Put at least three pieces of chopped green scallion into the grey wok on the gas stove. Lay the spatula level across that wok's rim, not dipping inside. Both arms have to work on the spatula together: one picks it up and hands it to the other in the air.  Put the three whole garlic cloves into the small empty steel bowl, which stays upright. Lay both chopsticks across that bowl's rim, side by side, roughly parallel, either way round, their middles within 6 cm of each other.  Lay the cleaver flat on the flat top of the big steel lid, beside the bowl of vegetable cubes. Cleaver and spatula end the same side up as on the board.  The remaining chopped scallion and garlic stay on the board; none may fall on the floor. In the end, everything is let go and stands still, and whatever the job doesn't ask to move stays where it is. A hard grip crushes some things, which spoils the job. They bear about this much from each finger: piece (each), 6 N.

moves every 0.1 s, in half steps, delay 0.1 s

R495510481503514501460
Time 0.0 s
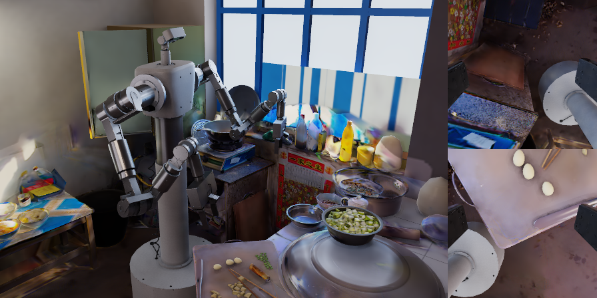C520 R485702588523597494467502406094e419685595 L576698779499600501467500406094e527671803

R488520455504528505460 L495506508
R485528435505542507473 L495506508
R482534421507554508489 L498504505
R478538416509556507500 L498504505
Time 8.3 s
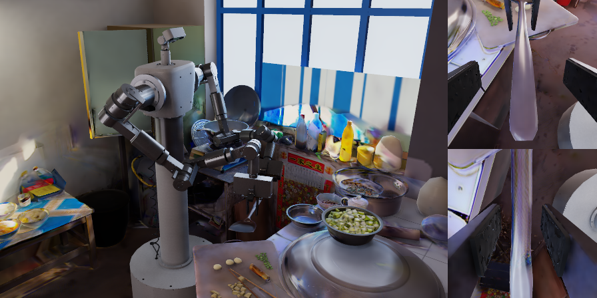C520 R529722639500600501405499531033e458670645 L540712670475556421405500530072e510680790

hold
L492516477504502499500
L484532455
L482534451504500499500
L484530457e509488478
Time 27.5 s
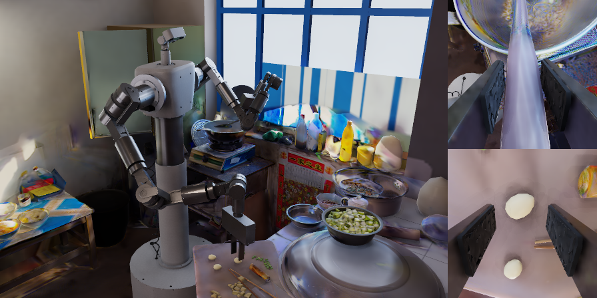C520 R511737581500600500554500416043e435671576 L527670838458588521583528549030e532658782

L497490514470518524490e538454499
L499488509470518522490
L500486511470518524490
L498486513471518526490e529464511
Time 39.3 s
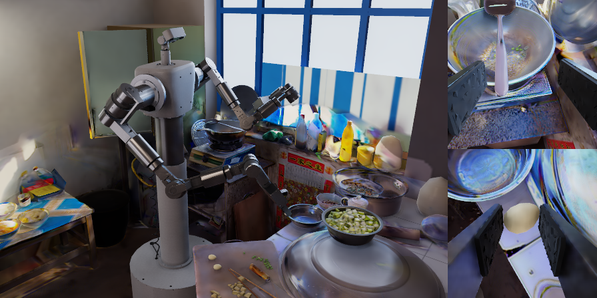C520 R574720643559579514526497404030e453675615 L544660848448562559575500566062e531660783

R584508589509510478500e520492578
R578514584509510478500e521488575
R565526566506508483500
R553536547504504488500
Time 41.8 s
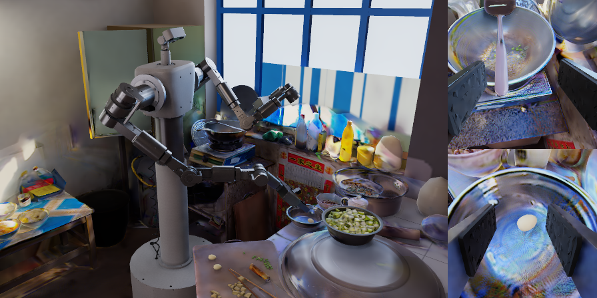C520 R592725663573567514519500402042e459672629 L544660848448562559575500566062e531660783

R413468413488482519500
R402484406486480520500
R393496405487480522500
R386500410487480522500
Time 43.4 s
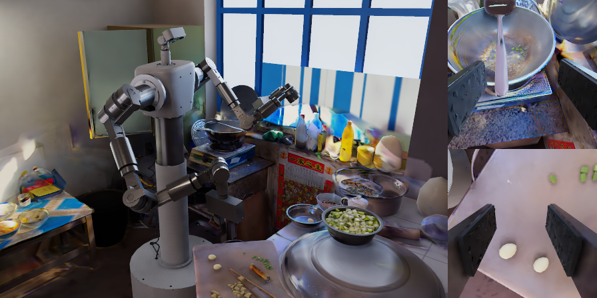C520 R497725595508600505575497434042e422674572 L544660848448562559575500566062e531660783

R421540446489484517500
R452548467493492511500
R480554486
R492532495
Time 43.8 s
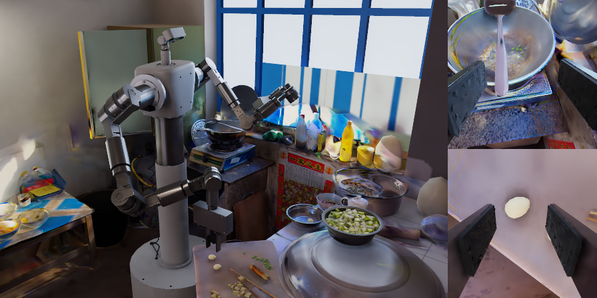C520 R486735587501600501580500439042e414673568 L544660848448562559575500566062e531660783

R496508499
hold
hold
R499518498
R499534498
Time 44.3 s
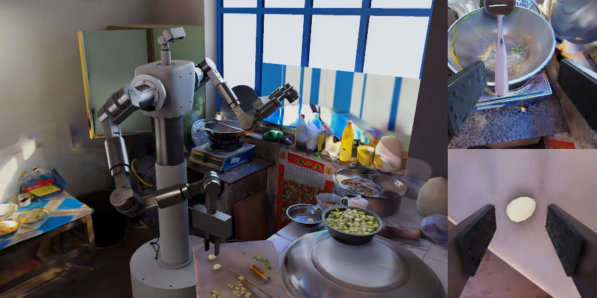C520 R486738587501600501580500439042e412674569 L544660848448562559575500566062e531660783

R498532501
R498526501
R498514501
R500502500
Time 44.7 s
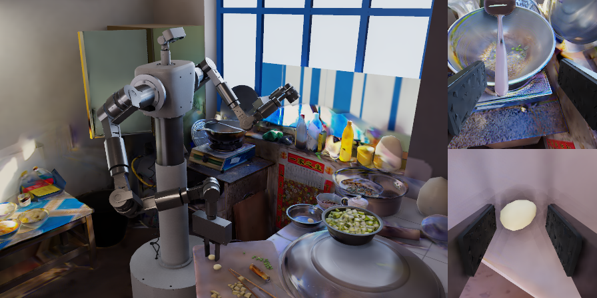C520 R485743587500600500579500439042e411675570 L544660848448562559575500566062e531660783

R500500500
hold
R500500500500498500486
R501500502500498500486
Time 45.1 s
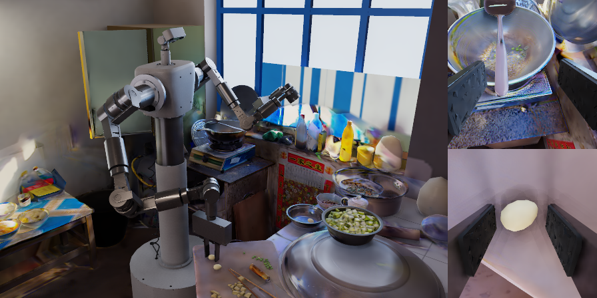C520 R485743587500600500580500440034e411675570 L544660848448562559575500566062e531660783

R500500500500500500494
hold
hold
hold
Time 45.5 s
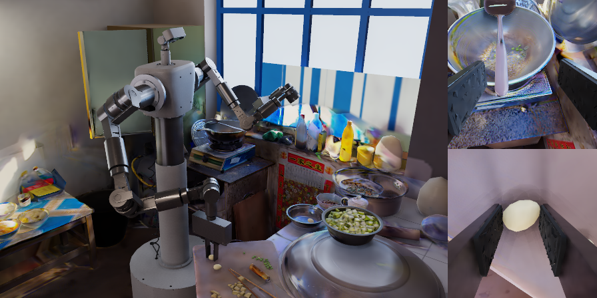C520 R485743587500600500580500440030e411675570 L544660848448562559575500566062e531660783

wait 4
R503470501
R503442503
R537434527505508492500
R570436551509516484500
R588444566512518481500
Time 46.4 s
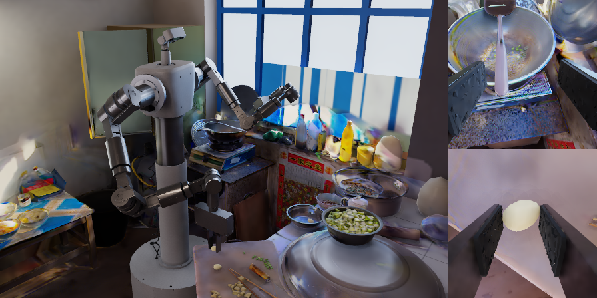C520 R492731592506600503576498435030e417675571 L544660848448562559575500566062e531660783

R597454573512518481500
R605470579513518478500
R609482584513518478500
R609490584513520478500
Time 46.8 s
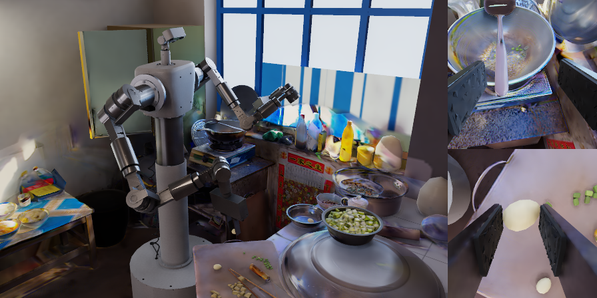C520 R514724609522597511565494424030e428677581 L544660848448562559575500566062e531660783

R610492585513520478500
R607492584514520480500
R607492584513518478500e540514581
R609492584513518478500e537510584
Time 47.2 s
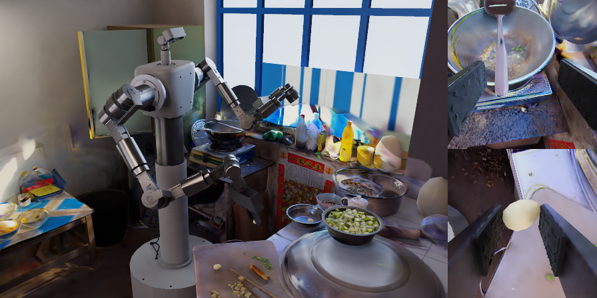C520 R539721626541590515551492414030e437679596 L544660848448562559575500566062e531660783

R608492586513520478500
R610492585513520478500
R608494586514520480500
R602496586512518481500
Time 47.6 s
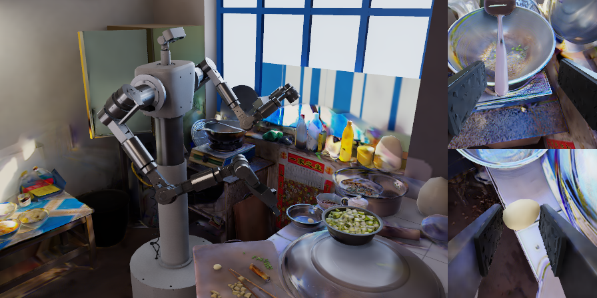C520 R562721644557581517535495406030e445680613 L544660848448562559575500566062e531660783

R595500585511518479500
R586510584512518481500
R578514584511516483500
R567522567507512485500
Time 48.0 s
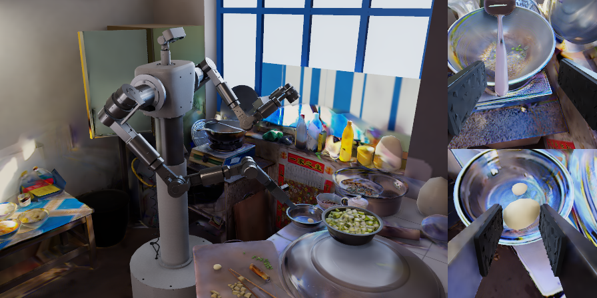C520 R582723661570570514521499402030e451677628 L544660848448562559575500566062e531660783

R553536551505508490500
R539546531502504495500
R531552514
R527558505
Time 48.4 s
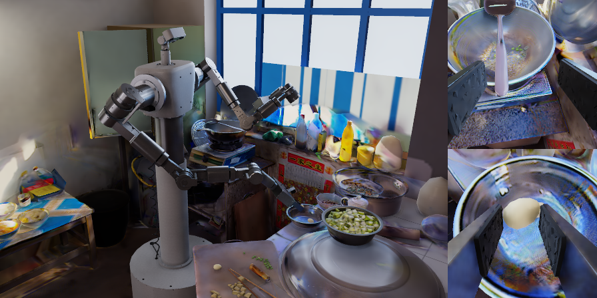C520 R591733668573567513517500401030e457673636 L544660848448562559575500566062e531660783

R527558505e542466504
R514532503e527478499
R505502502
hold
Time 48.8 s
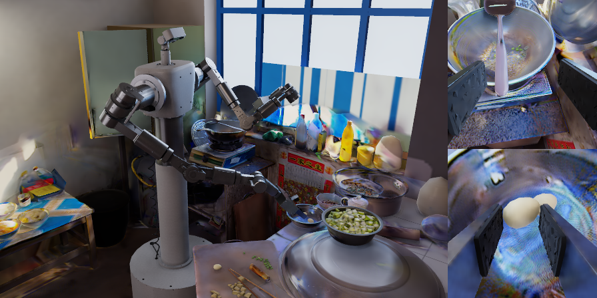C520 R594740668573567513517500401030e462669636 L544660848448562559575500566062e531660783

hold
hold
hold
R500500500500500500512
R500500500500500500512
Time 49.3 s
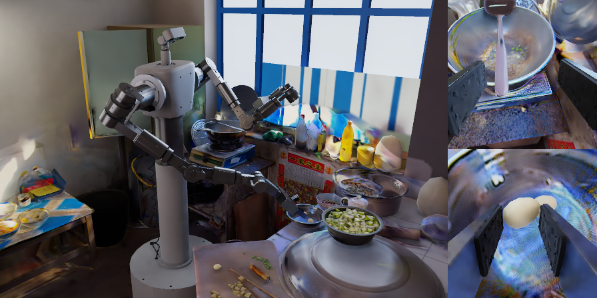C520 R594740668573567513517500401038e462669636 L544660848448562559575500566062e531660783

hold
hold
hold
hold
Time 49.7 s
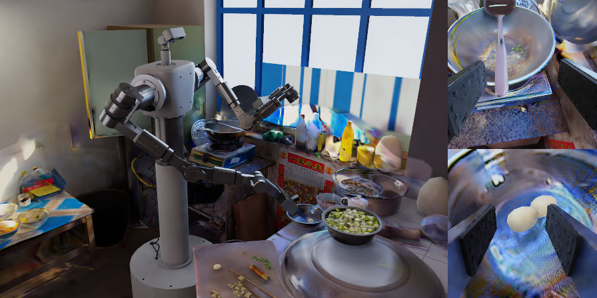C520 R594740668573567513517500401042e461670636 L544660848448562559575500566062e531660783

R487470498
R473440495
R462426482501502502500
R450424474503506503500
R429444439510526509500
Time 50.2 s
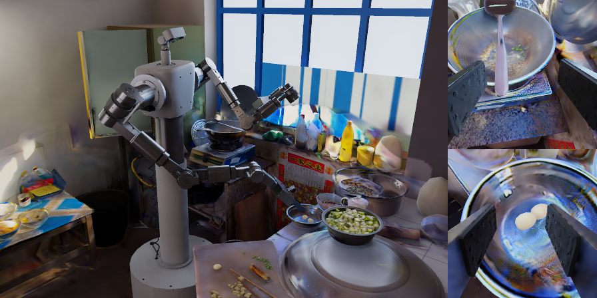C520 R587724667573567513516502401042e454675633 L544660848448562559575500566062e531660783

R411468407515542518500
R402484395515546522500e455528480
R398496397517546524500e461522480
R396504395517546524500
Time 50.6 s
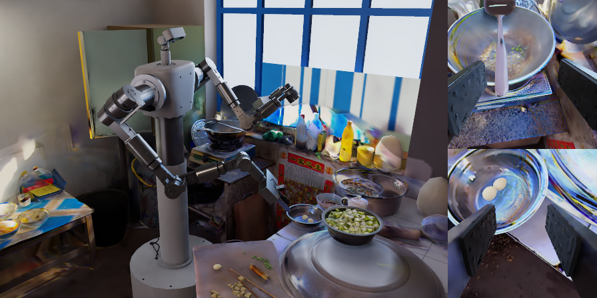C520 R566720646563578499481514403042e444682630 L544660848448562559575500566062e531660783

R396504397516546522500
R399506398516546520500
R397508399516546522500
R395508400517546524500
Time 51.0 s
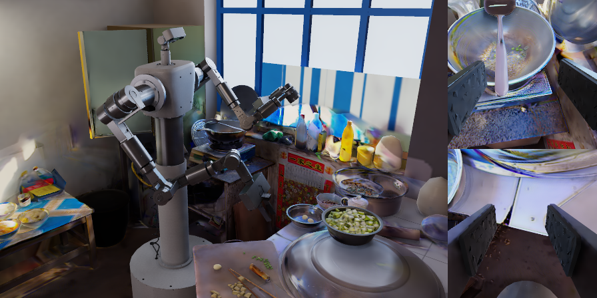C520 R544721624547588490446520418042e437685627 L544660848448562559575500566062e531660783

R396508397517546524500
R397506399516546522500
R397504399516548522500
R397506399516548522500
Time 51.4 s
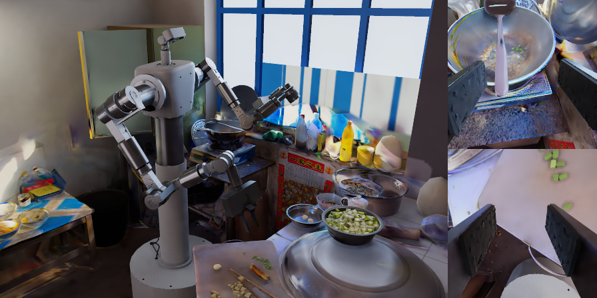C520 R522722602527596489418517446042e434685621 L544660848448562559575500566062e531660783

R397506399516546522500
R406514405516544520500
R415522412515542518500
R423532424515538518500
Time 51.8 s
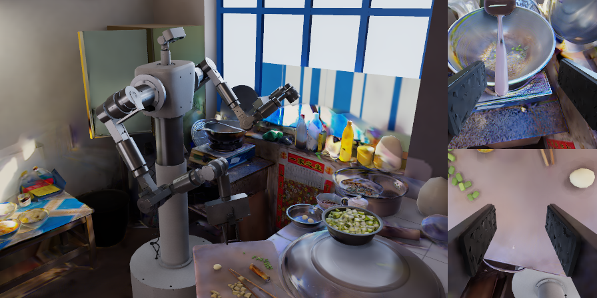C520 R502725582510599494403508478042e433685613 L544660848448562559575500566062e531660783

R430538432512534517500
R457546458506520511500
R480554480501508504500
R493532494
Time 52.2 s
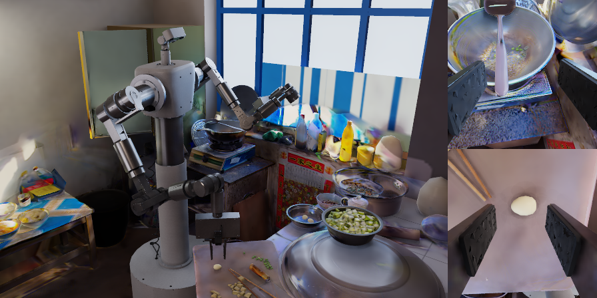C520 R491735571500600499400500495042e430685607 L544660848448562559575500566062e531660783

R497508499
hold
hold
R503516501
R504534505
